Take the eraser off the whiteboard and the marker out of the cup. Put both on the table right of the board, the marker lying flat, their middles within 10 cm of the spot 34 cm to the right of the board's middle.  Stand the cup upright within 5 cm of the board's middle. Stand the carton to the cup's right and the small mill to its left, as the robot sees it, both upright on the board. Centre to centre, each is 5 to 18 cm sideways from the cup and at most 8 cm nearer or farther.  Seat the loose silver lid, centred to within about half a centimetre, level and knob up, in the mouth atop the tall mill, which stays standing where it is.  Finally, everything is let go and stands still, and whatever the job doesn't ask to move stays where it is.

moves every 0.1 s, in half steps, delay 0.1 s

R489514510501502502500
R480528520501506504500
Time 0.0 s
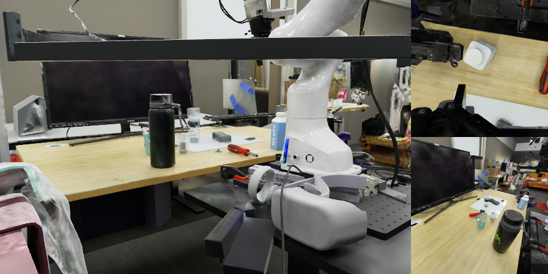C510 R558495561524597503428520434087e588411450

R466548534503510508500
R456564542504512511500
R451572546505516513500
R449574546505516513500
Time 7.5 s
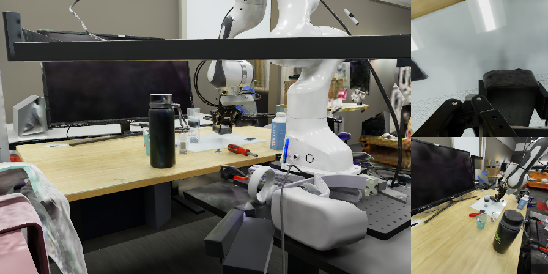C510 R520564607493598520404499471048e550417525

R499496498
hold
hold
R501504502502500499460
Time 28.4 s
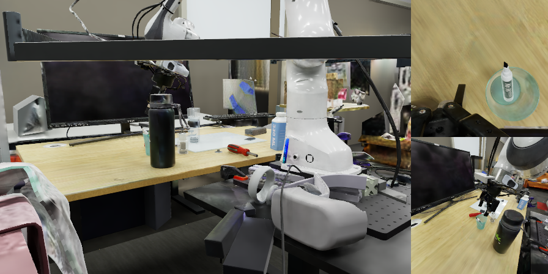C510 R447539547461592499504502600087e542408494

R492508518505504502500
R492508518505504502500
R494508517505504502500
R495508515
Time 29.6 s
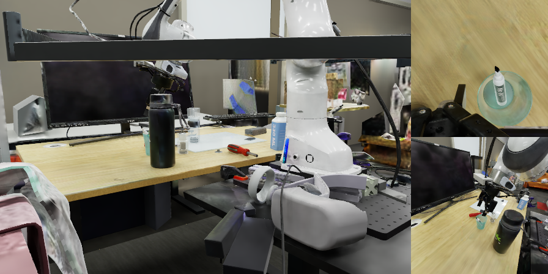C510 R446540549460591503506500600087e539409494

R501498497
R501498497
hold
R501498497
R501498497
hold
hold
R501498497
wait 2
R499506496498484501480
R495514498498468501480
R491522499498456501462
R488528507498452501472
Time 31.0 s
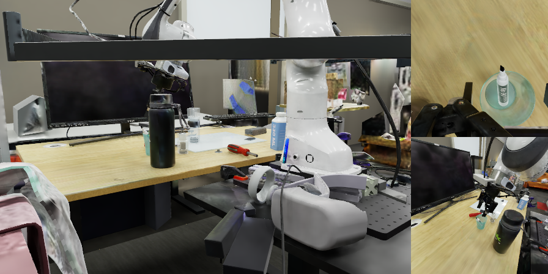C510 R446541548459591497493500600064e539409494

R482542509500460500462
R477552508499470498472
R476556505499480498482
R475554503499484496492
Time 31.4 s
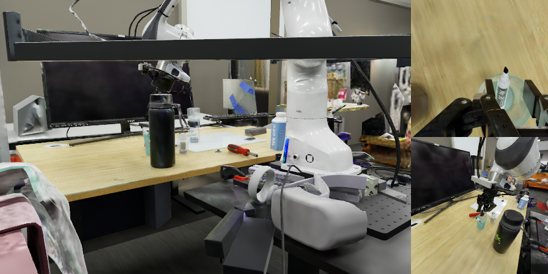C510 R445544548459591490475499597026e536411496

R480542503499490498500
R482536504
R484532504
R487532505
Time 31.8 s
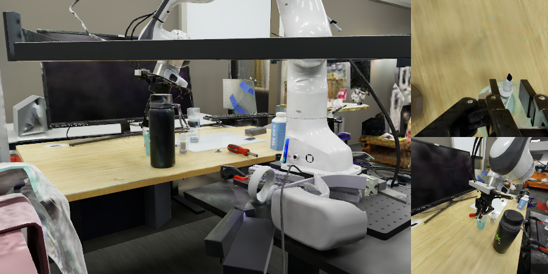C510 R443548548460591489471499596026e532413497

R487534505
R487536505
R489530506
R492526507
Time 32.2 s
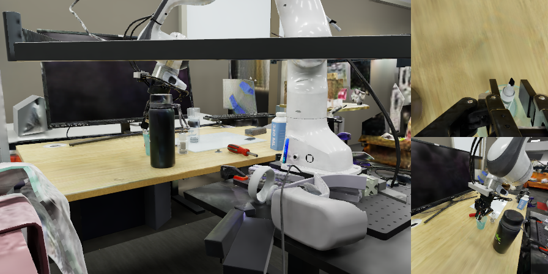C510 R442550547460591488470499596026e530414497

R492522507
R495518508
R495518508
R495518508
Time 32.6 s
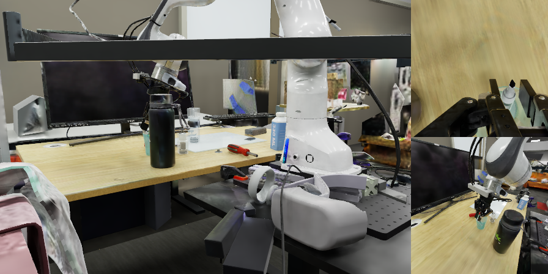C510 R441551547460591488470499596026e529415498

R496516508
R496514506
R497508503
hold
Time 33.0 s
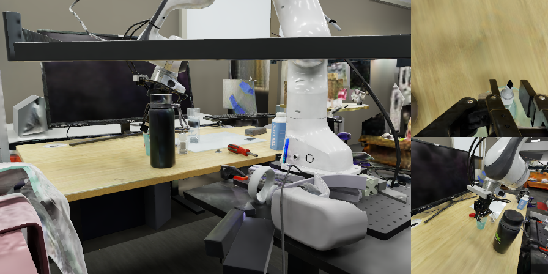C510 R441553548461591488471500596026e528416499

hold
R500496500
R502496499
R502496499
R502496499
R502496499
R504496499
R503496497
R503498497
R503498497
R503498497
R503498497
R503498497
R503498497
R503498497
R503498497500500500474
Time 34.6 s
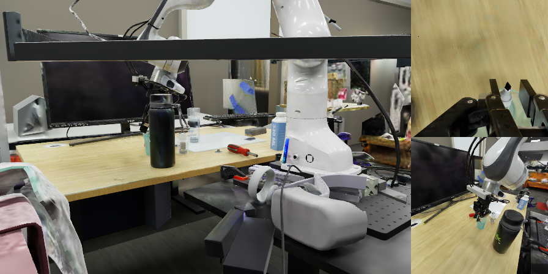C510 R440553549461591488471500596026e527416499

R503498497499500498474
R502498499499500498477
R502500499499500498486
R502500499499500498487
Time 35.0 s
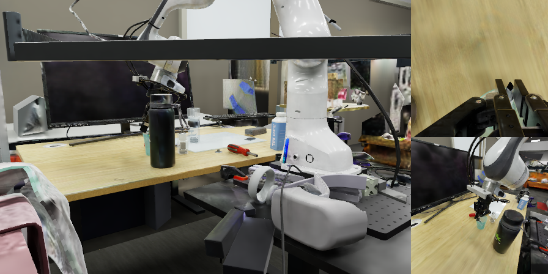C510 R441553548461591488471500596014e528416499

R502500499499500498487
hold
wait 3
R500488500
R500476500
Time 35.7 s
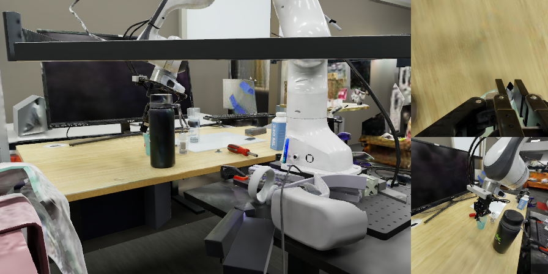C510 R441553548461591488471500596014e528416499

R500456500
R501442497
R502428495
R504420494
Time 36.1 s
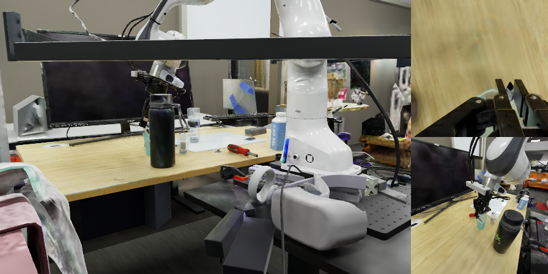C510 R440546549462592490471499596014e532413498

R505418492
R507418491
R507420491
R508420493
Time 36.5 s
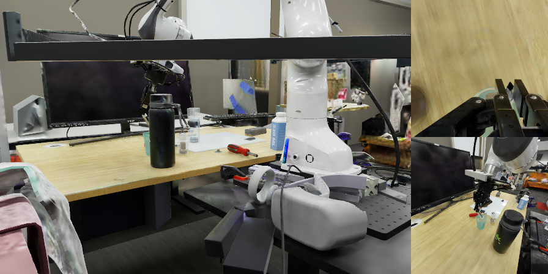C510 R440533549461592489471499596014e540409496

R506444493
R506468493
R504490494
R503502497
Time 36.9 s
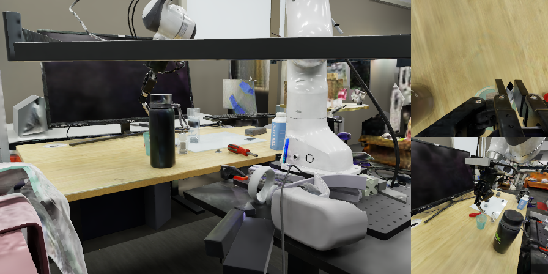C510 R441526549461591489471499596014e545407495

R501504497
hold
hold
hold
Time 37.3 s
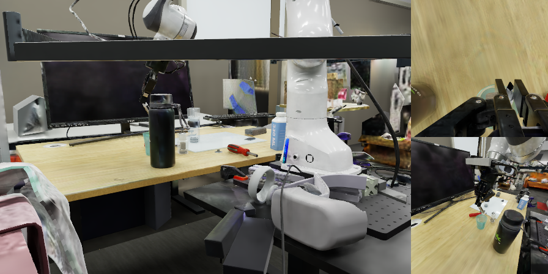C510 R441526548461591488471500596014e546407495

R497500503
R497500503
R494500502
R494500502
R494500502
R495500504
R497502503
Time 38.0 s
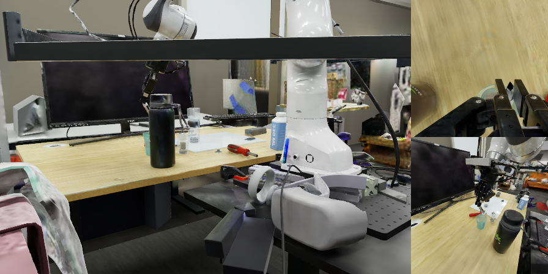C510 R441526548461591488471500596014e546407495

R497502503
R499504503
R499504503
R499504503
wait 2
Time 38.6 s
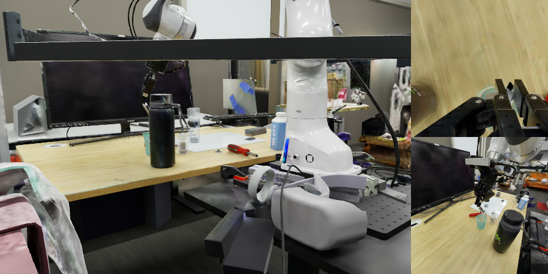C510 R441527548461591488471500596014e545407495

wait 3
R511488507
R521476511501498497490
R548478525502494495490
R567480533502492493490
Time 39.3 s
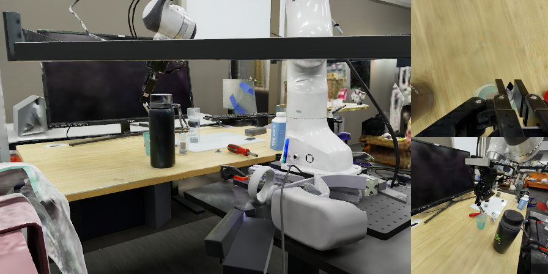C510 R442526550463592489470500595014e546407495

R584486537503492490490
R592490537503490490490
R596498531505488490490
R599502526505486490490
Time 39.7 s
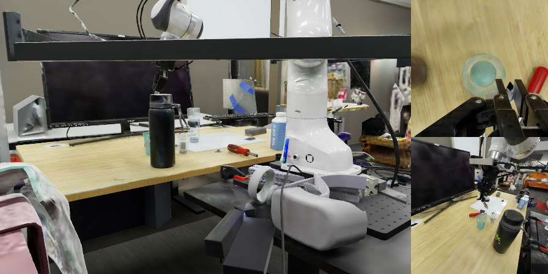C510 R454526559470595489467500595014e549406497

R597504522505484490490
R597506520505484490490
R595506521505484490490
R595506521507482489490
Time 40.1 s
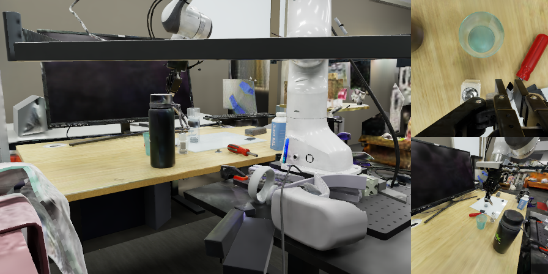C510 R467528565478597490463501593014e552406497

R595508521507482489490
R594508519507482489490
R594510517507482489490
R593512515507482491490
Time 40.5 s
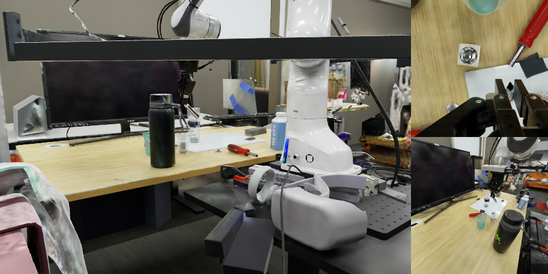C510 R480531572487599493457501590014e555405498

R592512513507482491490
R592512513507480491490
R590514514507480491490
R590514514509480490490
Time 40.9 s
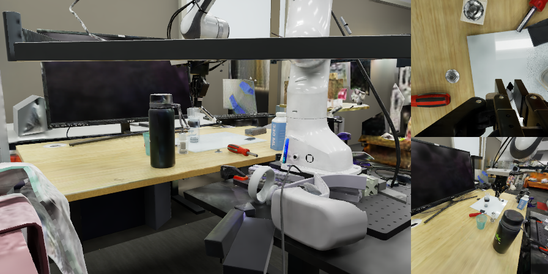C510 R494534577495600496451501587014e557405499

R588516514509480490490
R585516516512480491490
R582518519512480493490
R578520522512480493490
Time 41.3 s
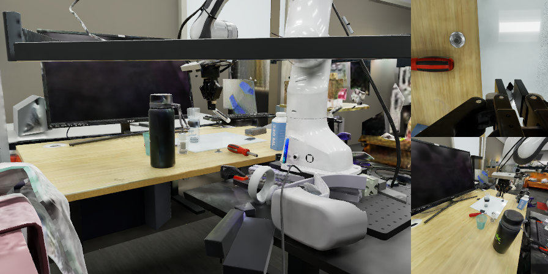C510 R508537582505600500446503584014e558405500

R577522525513478495490
R576524527513478495490
R575526530512478493490
R574528533514478493490
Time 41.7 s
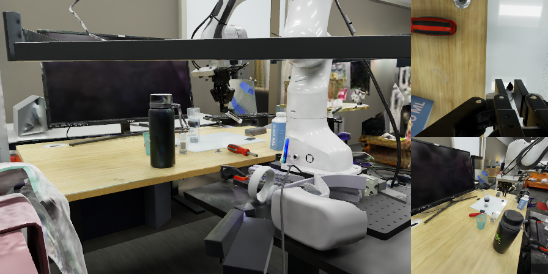C510 R521540587511599505440502580014e560405501

R569532538514478493490
R566534542514478493490
R563536545514478491490
R563536549514478491490
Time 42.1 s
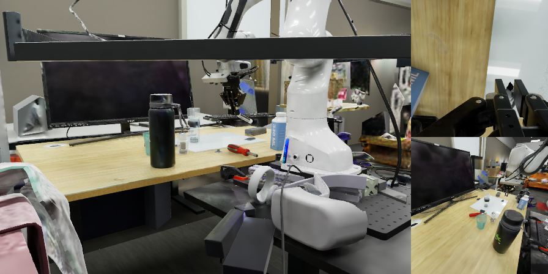C510 R533544594517598513435501576014e559406504

R558536553512480491490
R555536557512480493490
R553534564512478493490
R550532571514478491490
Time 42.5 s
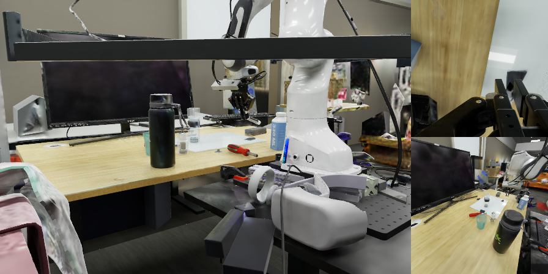C510 R543549602521596520430501572014e555408509

R547532576514478491490
R544532580514478491490
R541534583514478491490
R540536586514478491490
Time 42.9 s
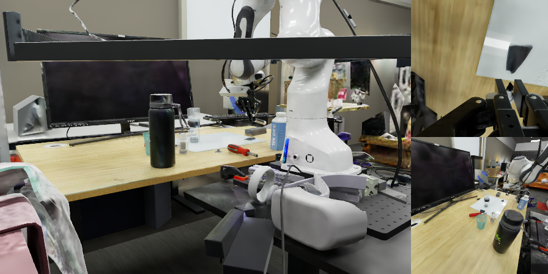C510 R552553612525593527426500567014e550412516

R536536587514480491490
R534538588514480491490
R532540588514480491490
R530540589512478491490
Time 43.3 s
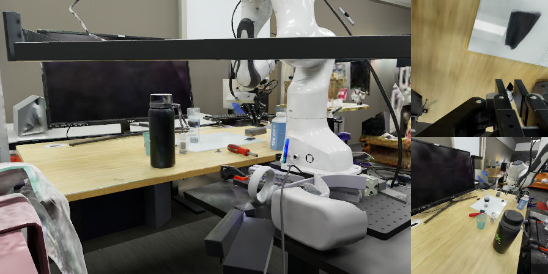C510 R559557624528590535423500563014e543419524

R530544587512478491490
R526544582511480494490
R515538565509482495490
R506540551506484498490
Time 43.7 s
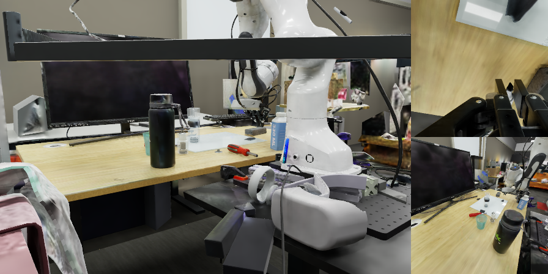C510 R565562635530586540419500559014e538428533

R499538539506486498490
R496536531504488501490
R494534525503490501490
R492526520503492503490
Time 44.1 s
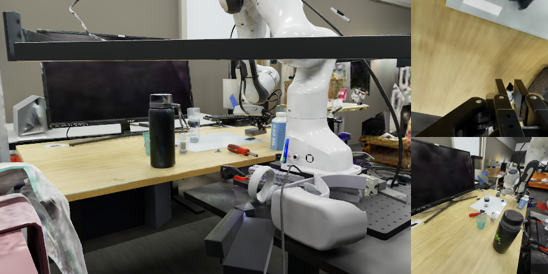C510 R567567640531585543417502556014e535434538

R490524514504492505490
R486524509502494506490
R487524505502496506490
R486524503503496508490
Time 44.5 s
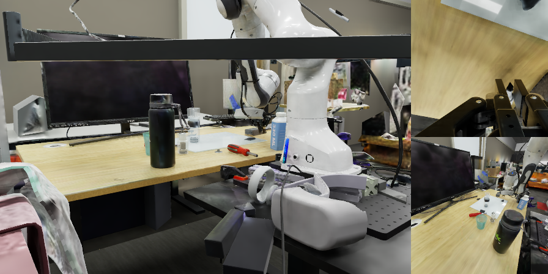C510 R567570641532584543417503555014e534437540

R484526504503496508490
R486522503503496508490
R486516503503498508490
R486510503503498508490
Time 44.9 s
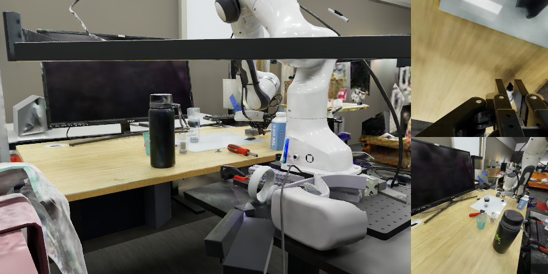C510 R567572641532584543416503554014e533439541

R484506504503498508490
R484506502503498508490
R485506501503498508490
R489506498500498506490
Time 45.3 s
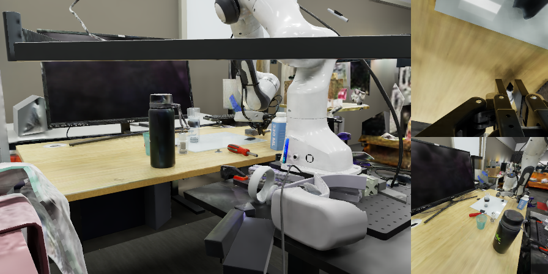C510 R567573642530584545416502554014e533440541

R492506496
R494504496
R497500497
hold
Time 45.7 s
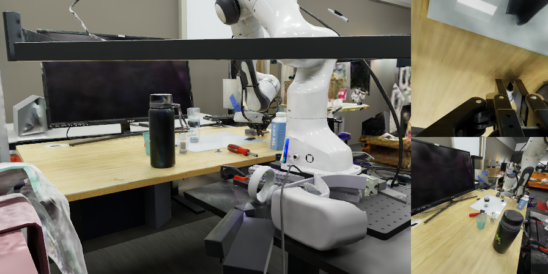C510 R566574642529585545416500554014e533440542

hold
hold
hold
hold
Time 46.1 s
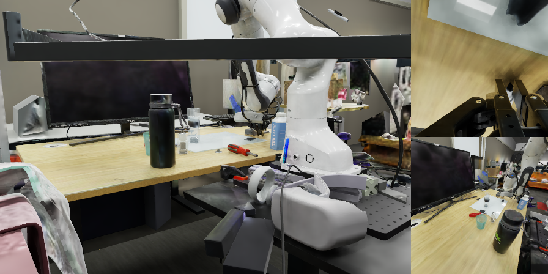C510 R566574642529585545416500554014e534440542

hold
hold
hold
hold
